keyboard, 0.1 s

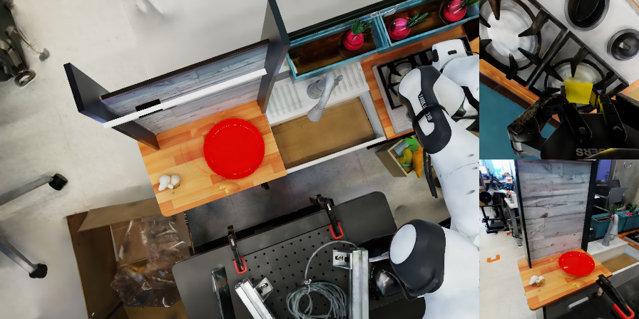R 505 1092 282, -6 98 21, -54 14 -83, 43. Camera 1248, 0 100 5, 100 0 0

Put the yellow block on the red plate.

> a5 r11 s8 x40
